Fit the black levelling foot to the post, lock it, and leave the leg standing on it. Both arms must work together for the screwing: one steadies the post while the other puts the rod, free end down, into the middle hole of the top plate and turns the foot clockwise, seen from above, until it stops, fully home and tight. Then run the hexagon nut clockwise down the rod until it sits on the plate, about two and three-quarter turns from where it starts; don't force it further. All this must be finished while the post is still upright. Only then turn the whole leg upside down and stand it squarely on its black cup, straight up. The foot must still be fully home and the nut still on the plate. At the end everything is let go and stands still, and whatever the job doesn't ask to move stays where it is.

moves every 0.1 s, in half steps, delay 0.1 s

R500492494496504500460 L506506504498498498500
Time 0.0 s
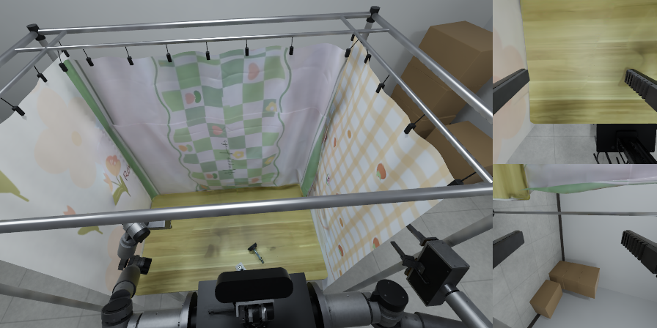C552 R617673318492537593499407537092e674686250 L396747353497597526600502505093e377735311

R503484486492506501460 L510512505
R504458470486516503460e473420430 L525528512496496494500e485502489
R503436454482524503471e451384406 L537540517495494490500e485508485
R495426431484530499484 L549556518495492486500
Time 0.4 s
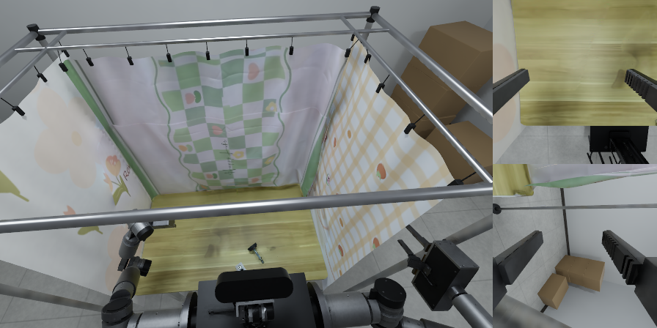C552 R618664312501545589505411545046e668673238 L402753355501597524600497509093e378737309

R488420413490534499494 L562566523495490482500
R465426411502530496500 L569572515496488480500
R444436414511524493500 L573574509498486478500
R414454445515516491500 L576574502498486474500
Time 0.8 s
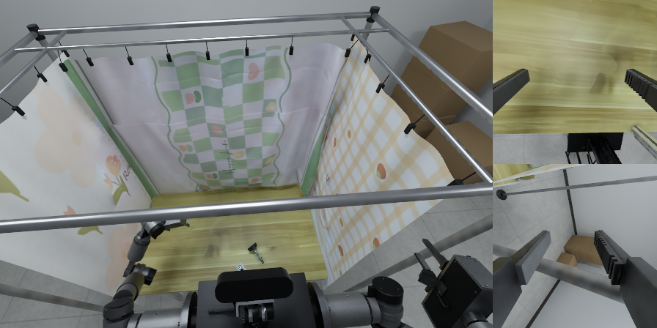C552 R611648294521544587512410543041e649653220 L417767360514596523596481518093e383746302

R389466480517508489500 L577574496500488472500
R397492530509504491500 L577572486500488468500
R414512572 L578568480499486462500
R445536596494504504500 L576560472497484458500
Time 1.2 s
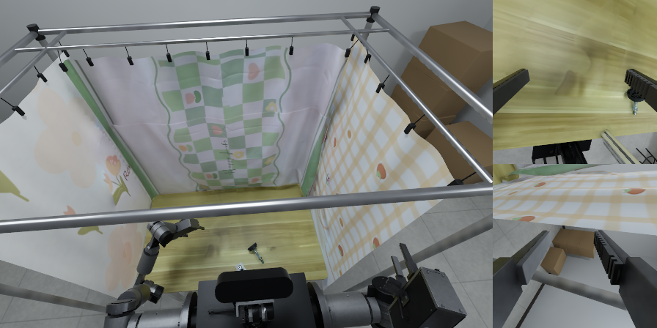C552 R590645299526536590509407534041e631642213 L434782358536590525586458528093e390757287

R468552606487506507500 L575556465497484456500
R476568603481506511500 L569544459495486454500
R479578597479506512500 L564534455495486454500
R476586586479506512500 L556524450493484453500
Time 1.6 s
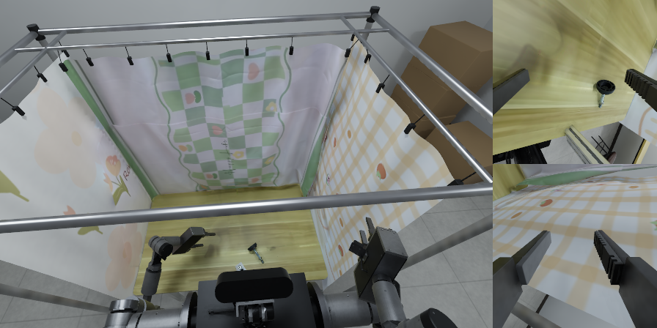C552 R583659321526548584517412545041e621628220 L449791351561574530563432538093e399765265

R474592580479506514500 L552516444491484455500
R471600572477508514500 L547508439489484455500
R467604566475508514500 L545502437487484455500
R462608557477508514500 L539494437483482457500
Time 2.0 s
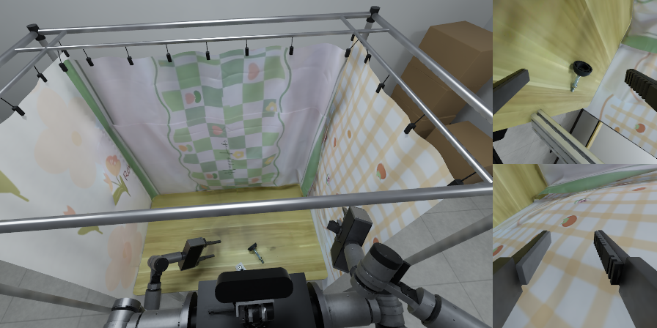C552 R576680336523564574528423557041e609615235 L460792339579552534532419550093e408766244

R460610549477508514500 L535490434481484458500
R457612541477508514500 L533484434479484458500
R455612535479508514500 L531482434477484460500
R452614528479508514500 L529478434475486460500
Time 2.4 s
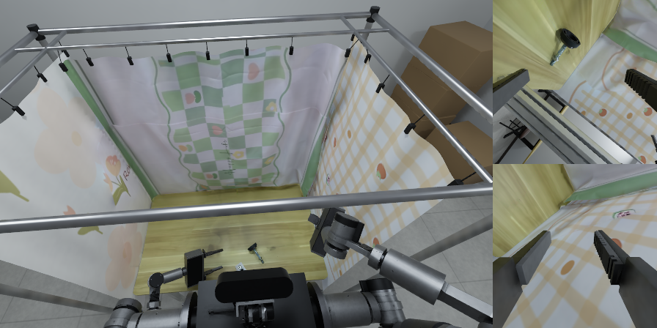C552 R566704345519577561539437567041e595607256 L467789326587531539499423564092e416762228

R450614524479508514500 L527476436475486460500
R449616518479510516500 L525474438473486462500
R449616512479510516500 L523472438471488464500
R447614508479508516500 L525470440468490466500
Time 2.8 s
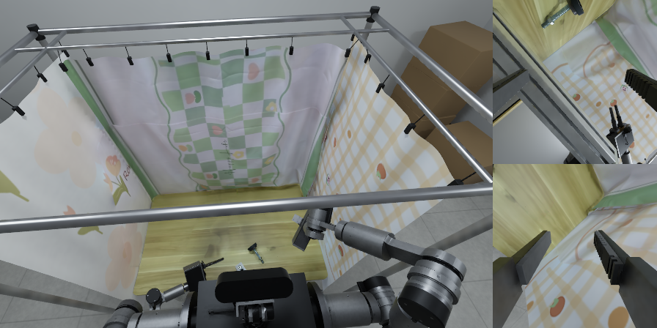C552 R555728349512588547550454573041e580608279 L472783314589515544471442577092e425754214

R446614504481508519500 L524470442468488466500
R446614500481510519500 L526470448468488466500
R444614498479510518500 L530470452466488465500
R442614494478512520500 L529470460470488470500
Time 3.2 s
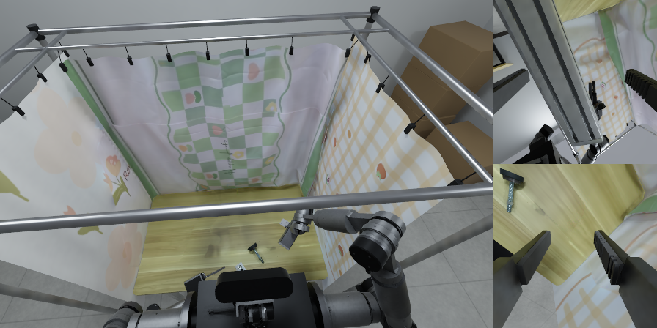C552 R542752349501595532560473575041e570618301 L477778303586504551452473584092e433745205

R443614490480512523500 L529470466472488472500
R443612486480512523500 L524476474478492478500
R441612484480514521500 L518480479483494485500
R441608484482514521500 L511486487489496489500
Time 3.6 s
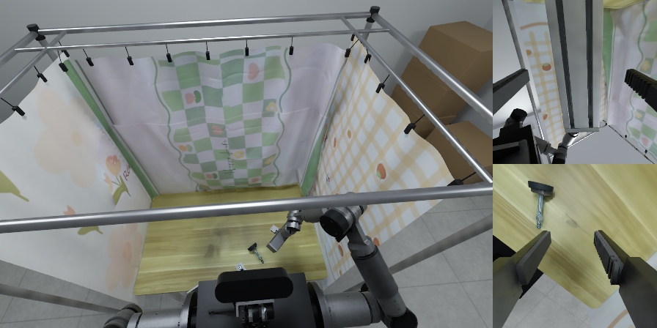C552 R529776346487597518570496571041e563633319 L482772298583499556444496582092e440737199

R443604482484514521500 L509492491492498493500
R453586482489512517500 L504494494
R461570483491510511500 L502496496
R477544492493506508500
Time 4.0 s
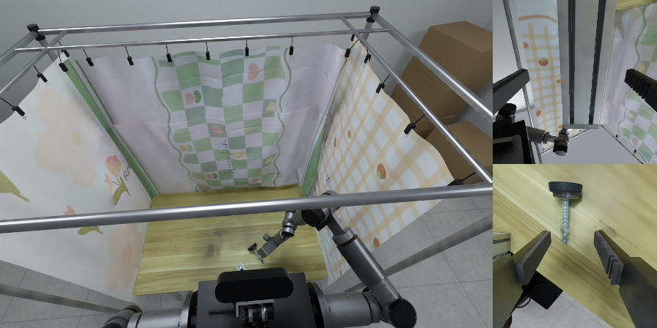C552 R518794341476597511575511565041e558649330 L483771297582498558442501582092e443734198

R486524499498504504500
R496512502
R500502506
R502498506
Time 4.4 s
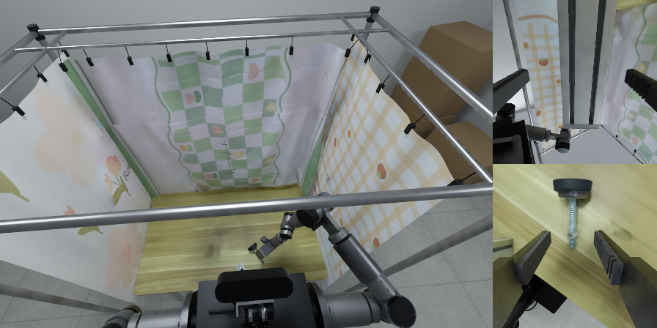C552 R516798340475596510576514563041e557654332 L483771297582498558442501582092e443734198

R502500506
R502500506
R502498506
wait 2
R494514506500500500493 L503496510502502500489
R487526511500502500493 L506494521500502500489
R481552513 L526492532500502500495
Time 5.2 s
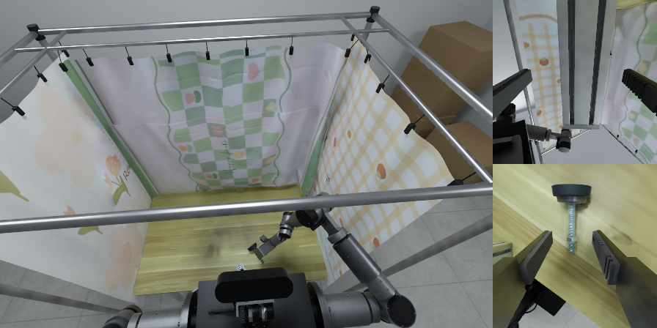C552 R515800342474596510577514563035e556658333 L484770298583498556444501583083e444735199

R475572516 L543494539
R475572508 L545496537
R482566505 L542498531e507512515
R488554503 L534500525e494512506
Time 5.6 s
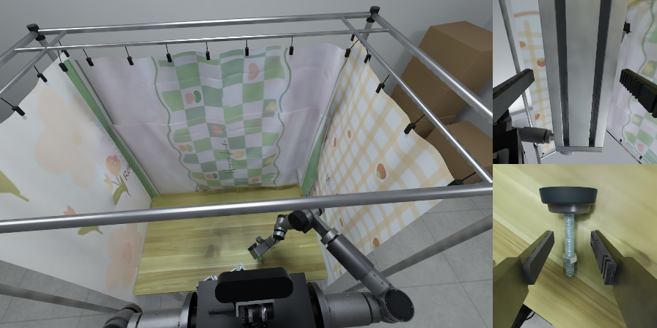C552 R510814345474596510577514562035e552670335 L493769306583498556444500583083e448737203

R490542501 L529502518
R492528501 L519500513
R496518500 L511498509
R498508500 L504500502e482508495
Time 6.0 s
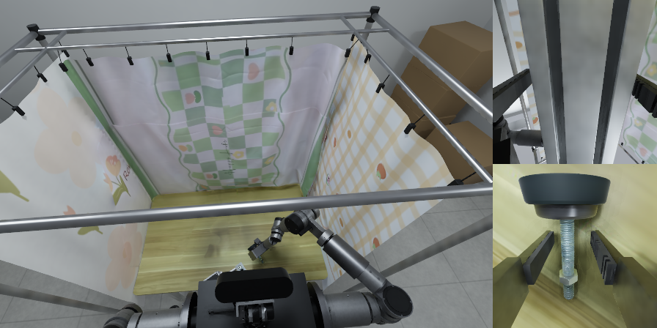C552 R508821346475596510577514562035e551677336 L498769309583498556444500583083e447738204

Le478508494
hold
hold
hold
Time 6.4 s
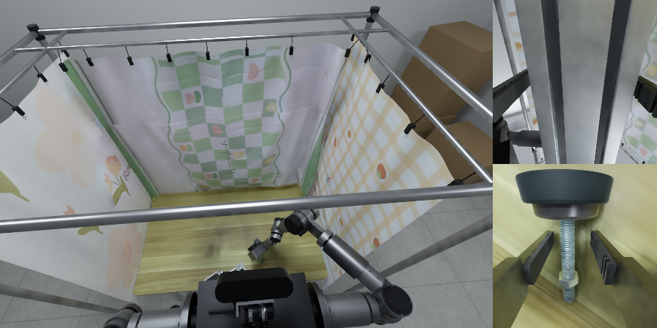C552 R508821346475596510577514562035e550678335 L498770309583498556444500583083e446739204

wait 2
R498500498500502500465 L500500502500500500460
R494500496500502500465 L498500506500500500460
R496500498500500500476 L498500504500500500460
R498500500500500500489 L500500500500500500460e488506499
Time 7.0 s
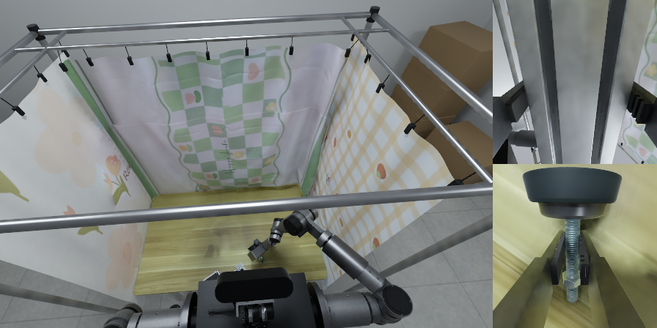C552 R508821345475596510578514562011e550678335 L497769310583498556444501583061e445739204

R508494499500500504490 L500496502500502500460e484506497
R516488499500498506490 L500494502500502500460
R510460501501498512490 L499492508500504500490
R496434502503500520490 L499488514500508500490
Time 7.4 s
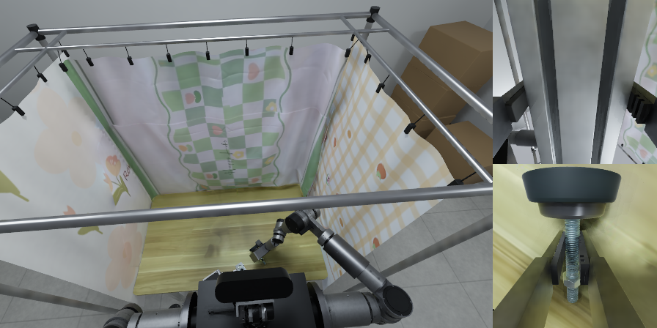C552 R510818344470595509576518563011e553676337 L497769310584499555445502584061e443742206

R485434519514494529490 L498486524502514500490
R479444537523488538490 L498486532502520500490
R475452538529482538490 L497488540502522500490
R471458538533480539490 L497490544502524500490
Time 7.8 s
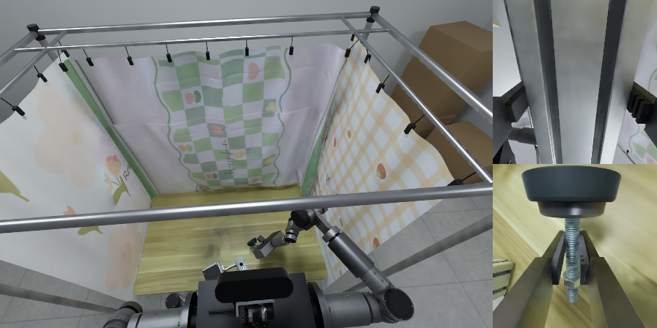C552 R505805350446582519564525572011e557672338 L497768316590499543457501590061e437751216

R466460532537478537490 L497492546502526500490
R462458527542478535490 L495492546502528500490
R456452523542478535490e536558525 L495494546502528500490
R456450523542478533490e538560523 L497496546502526500490
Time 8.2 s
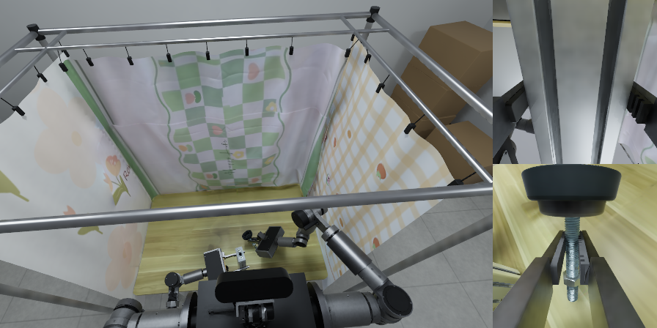C552 R496796356423557529544515588011e560680341 L496767325597499524476502597061e427763236

R456442521540474533490 L497500542502522498490
R455434517538470533490 L495502540502522498490
R459420511532462532490 L495502534502520500490
R461410509528456530490 L496502532502516500490
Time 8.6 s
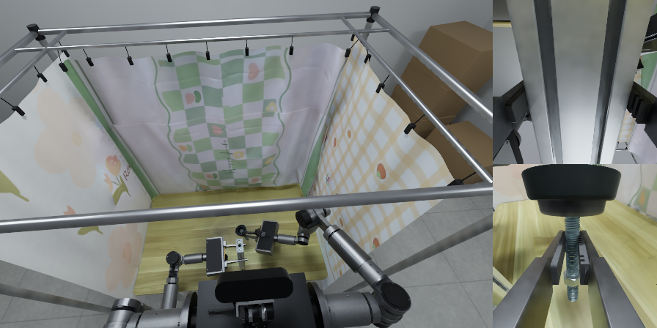C552 R486781359406528520521498598011e565688344 L495768333600498508492501600061e420767256

R469394506520450526490 L496504526500512500490
R478382498514446523490e514472505 L496506522500510500490
R487374489509448519490e514464505 L499506514500508500490
R496374480501452514490 L499506510
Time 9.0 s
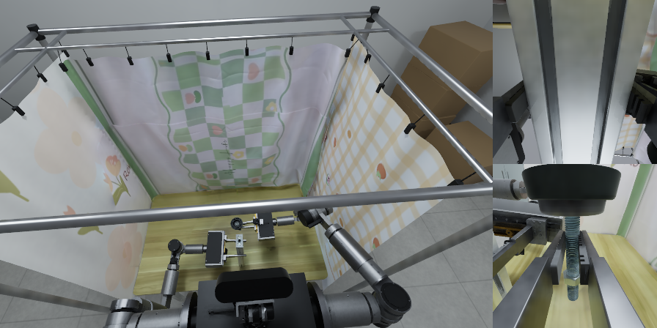C552 R482757360402510486485488598011e567684345 L495769337600498500500501600061e417766266

R499374464497454510490 L500506506500502500490
R504378452495454508490 L500506504
R505392434492458505490
R506406420488460501490
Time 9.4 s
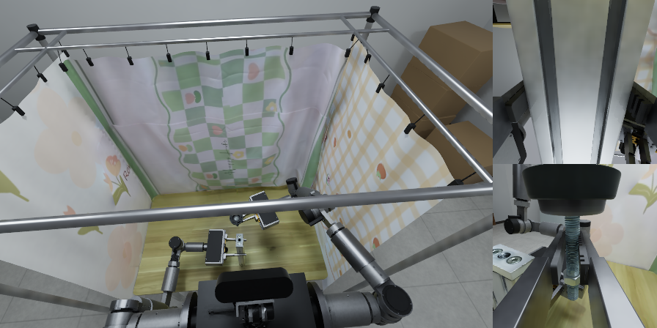C552 R483732350411503455455490589011e565676343 L495769337600497499501501600061e416766269

R504440418486466499490
R502468424486474497490
R502486446490484497490
R501494466494490498490e500496498
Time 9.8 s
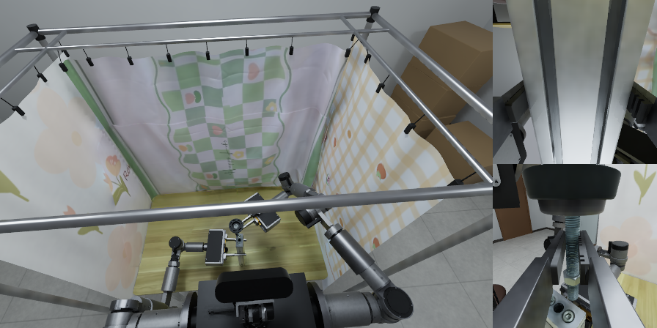C552 R484723335421499439439500579011e561672341 L495769337600497499501501600061e416766269

R501498484496494498490e506498502
R500498496
hold
hold
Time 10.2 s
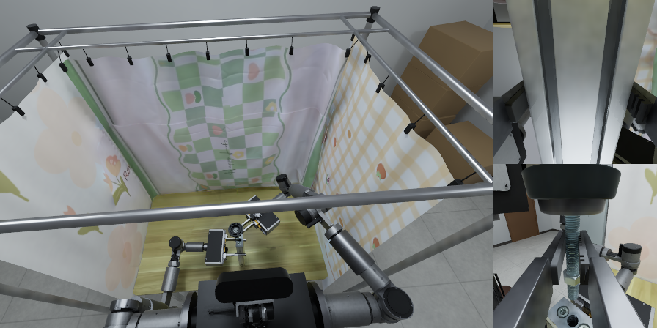C552 R484723333423499436436501577011e561672341 L495769337600497499501501600061e416766269

hold
R504508502e496508500
R513524511e488524501
R513526509e488528499
R506514502e492514499
hold
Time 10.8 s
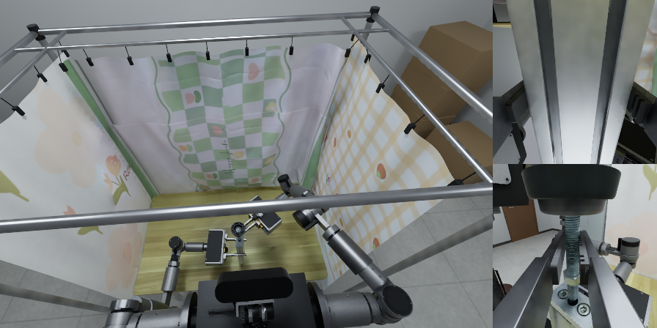C552 R486727335422499437437502578011e560675341 L495769337600497499501501600061e416766269

hold
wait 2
R500506498
R500510498
R500512500
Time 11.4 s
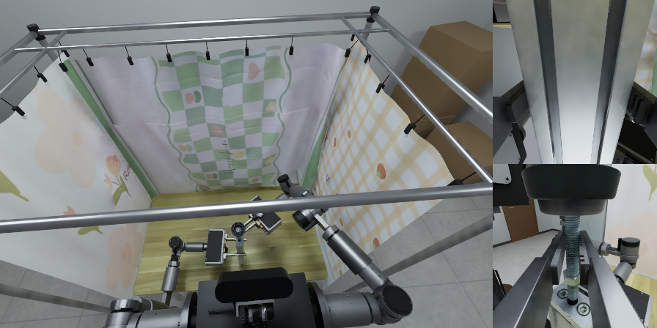C552 R486727335423499437437501577011e559677341 L495769337600497499501501600061e416766269

R500514500
R500518500
R500520500
R500520500
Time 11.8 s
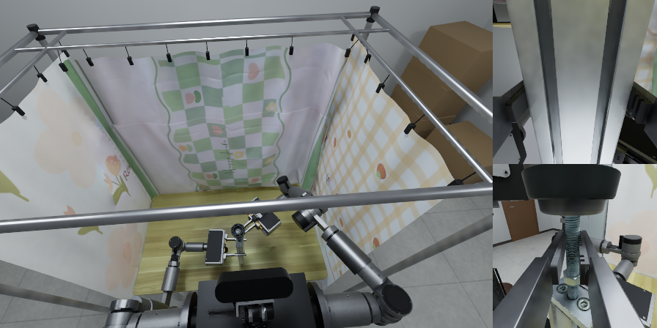C552 R485731334423499436436501577011e559679341 L495769337600497499501501600061e416766269

R500518500
R498512500502512500490
R498506500502524500490
R496504504500544500490
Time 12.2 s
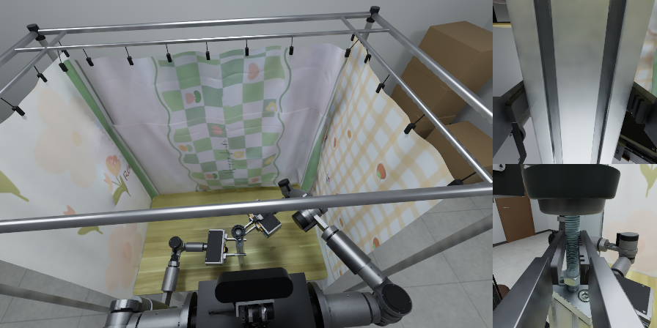C552 R485732335417498444444500583011e560676341 L495769337600497499501501600061e416766269

R496502506500560500490
R497502508500574498490e523436494
R497502510500584498490e530458502
R499502508498586498490
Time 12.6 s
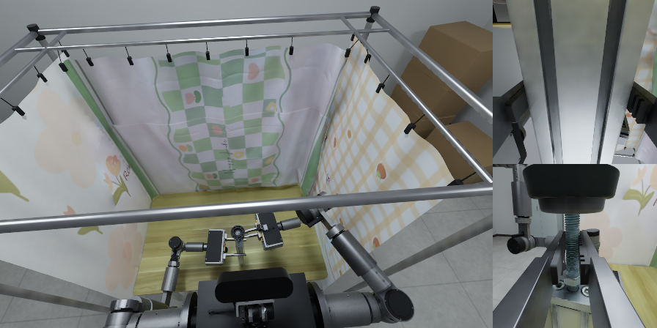C552 R484733336400498493493499600011e561668340 L495769337600497499501501600061e416766269

R503504508496586498490
R503504508496574500490
R504504506496564500490
R502504502498536500490
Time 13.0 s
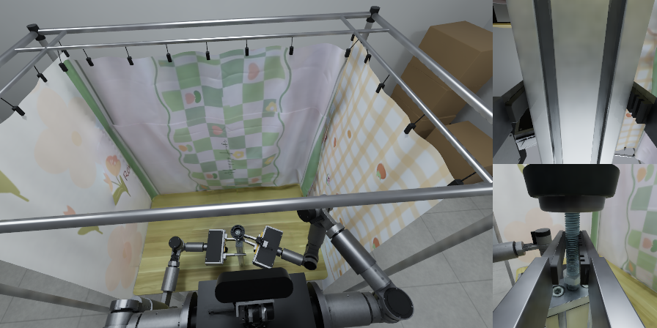C552 R485733339412499548548499588011e562675341 L495769338600497499501501600061e416766269

R500504498498508500490e508526505
Re514508507
hold
hold
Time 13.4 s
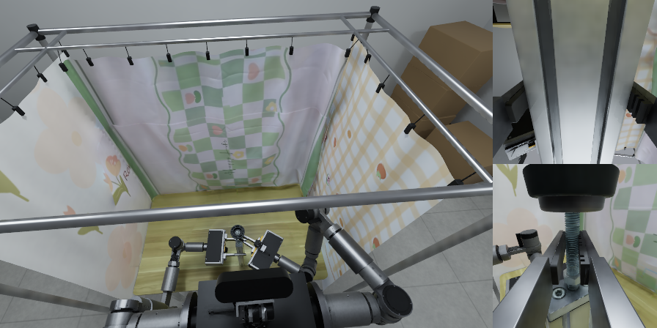C552 R485733339414499551551499586011e562681342 L495769337600497499501501600061e416766269

hold
hold
hold
R500500500500498500517
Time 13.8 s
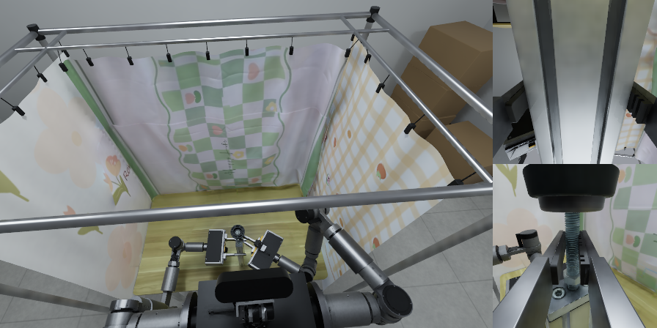C552 R485733339414499551551499586011e562681342 L495769337600497499501501600061e416766269

R500500498502498500518
R500500498514478505512e521500510
R498500496527458510500e527492512
R502502496531434516500
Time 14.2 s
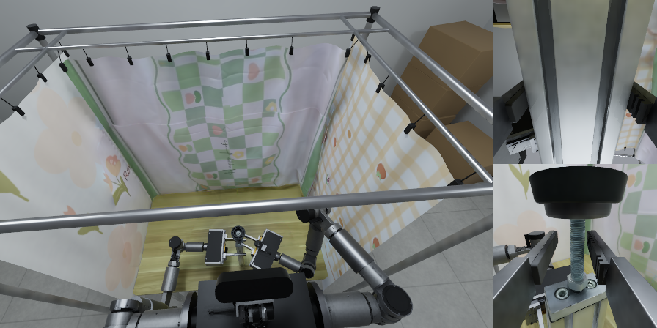C552 R484733338407491537537493593028e564680343 L495769337600497499501501600061e416766269

R501502490531416520500
R505508492514402503500
R505510488495392484500
R505510490492404467500
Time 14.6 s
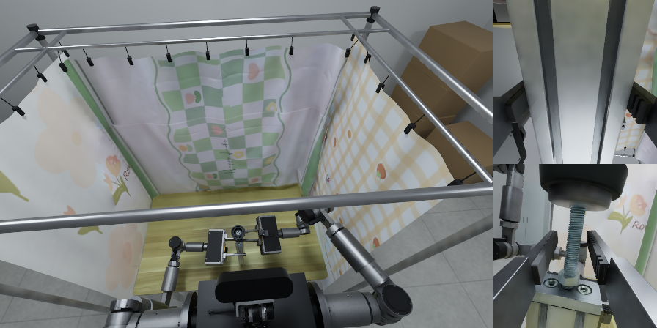C552 R485733337406485468470488595028e565680344 L495769337600497499501501600061e416766269

R507510488491416457500
R504508494498456474500
R502506496502490494500
R502504498
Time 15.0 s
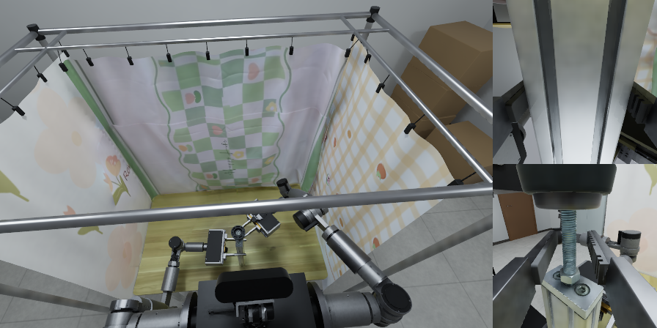C552 R485735335422499437437500578028e561683343 L495769337600497499501501600061e416766269

hold
hold
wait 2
R502500500500504500472
R502500500500510500472
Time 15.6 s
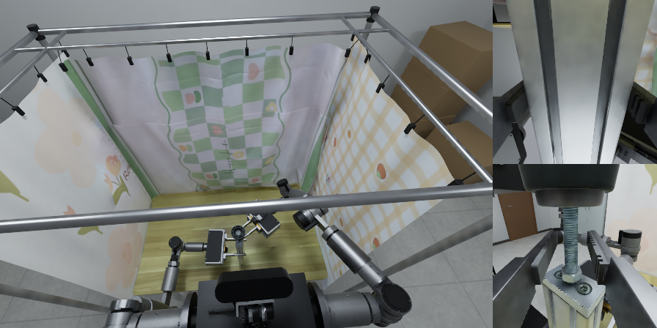C552 R486735334422499438438500578018e561680342 L495769337600497499501501600061e416766269

R498500502500536500482
R498498504500562500489
R498498506498582498489
R499498508498594498489
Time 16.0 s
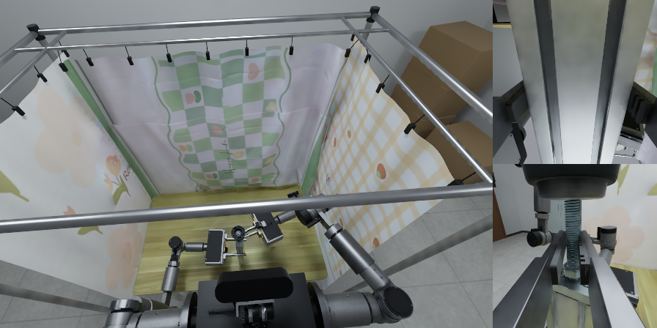C552 R485736336403499475475499597011e563672342 L495769337600497499501501600061e416766269

R501496508496592498490
R503498508496588500490
R504500504496576500490
R504498502496562500490
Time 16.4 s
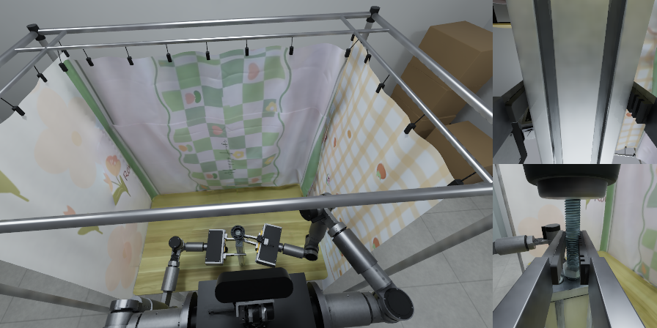C552 R485736338408500538538499592011e564674342 L495769337600498499501500600061e416766269

R500500498498532500490
R500500494498508502490e506524504
R500500496e514508507
R500498498
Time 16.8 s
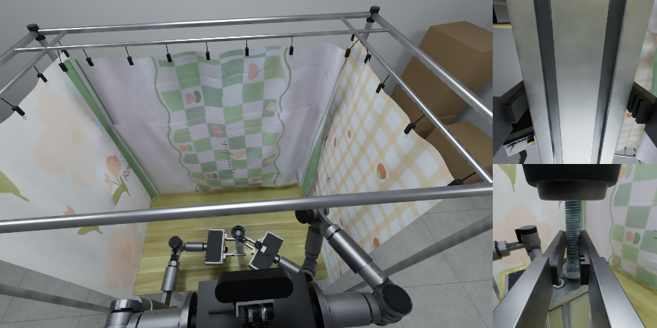C552 R485736339414499552552500586011e562684342 L495769337600498498502500600061e416766269

hold
hold
hold
hold
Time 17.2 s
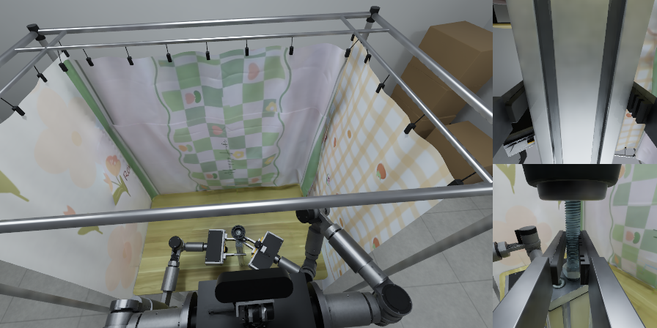C552 R485736339414500552552500586011e563684343 L495769337600498499502500600061e416766269

R500500498500498498527 L500496500
R500500498502496498527 L500492500
R498498498514480501521 L500490498500504500490
R496500496522466504508e519480507 L500488498
R496504494527444508500e523472510 L500488498500514500490
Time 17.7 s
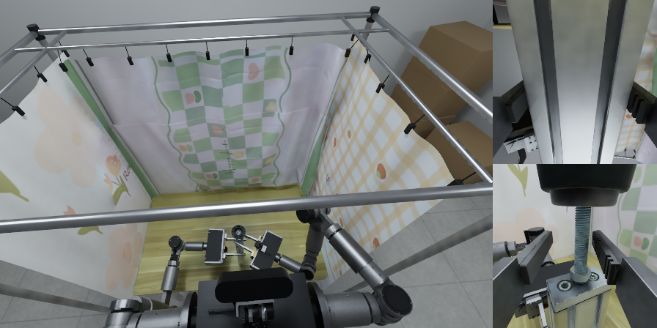C552 R484735337408494539539495592038e564681343 L495769338600499498502501600061e415765272

R497506492531426510500 L500488494500524498490
R499514492518416499500 L498490496502530498490
R499520490503410486500 L498494494502534498490
R503522492498418472500 L496494496500532500490
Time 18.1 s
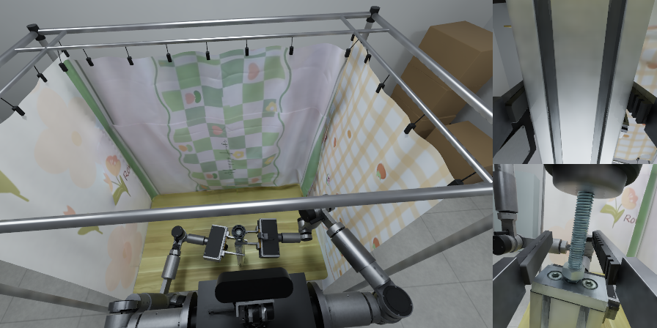C552 R483736335403489479481486597038e564677343 L495768336597498477523501597061e413762284

R503526490495428462500 L496490496500530500490
R502520494497448466500 L498494498500522498490
R502514496500464472500 L500494500500514498490
R504508498501482484500 L500494500500508500490
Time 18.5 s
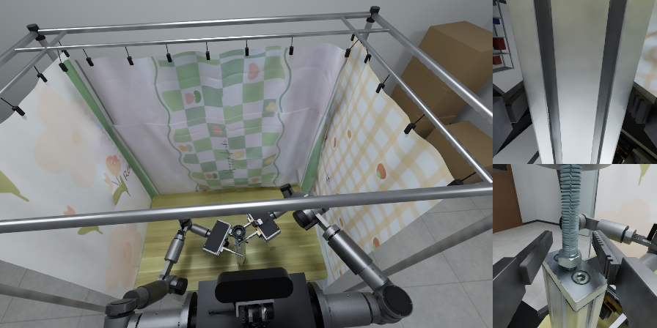C552 R484740334419510442442500581038e559676341 L495768335592498461539502592061e412756297

R502502500502496496500 L500494500
hold
hold
R500502504
